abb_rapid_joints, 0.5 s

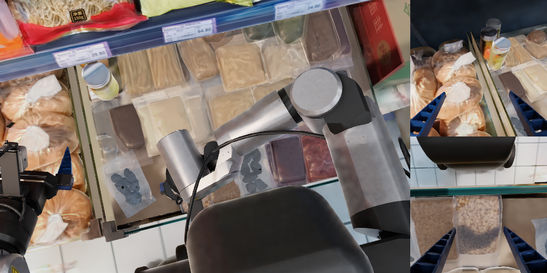R joints -83 -22 95 -102 106 -69 13, 213 34 38, -8 0 -100, 0 100 0, 76. L joints 22 29 28 -142 -121 -64 -75, 342 312 214, 79 -22 -57, -28 -96 -2, 101. Camera 142 19 1099, 17 -4 -98, -24 -97 0
T_ROB_R: MoveAbsJ [-82.9,-22.2,95.2,-102.0,106.5,-68.6,13.5], vmax, fine, tool0;
T_ROB_R: g_MoveTo 75.7;
T_ROB_L: MoveAbsJ [22.0,29.2,27.8,-141.7,-121.2,-64.0,-74.7], vmax, fine, tool0;
T_ROB_L: g_MoveTo 101.0;

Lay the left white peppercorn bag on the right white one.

T_ROB_R: MoveAbsJ [-81.3,-21.0,96.6,-99.7,107.8,-67.2,12.6], vmax, fine, tool0;
T_ROB_R: g_MoveTo 76.0;
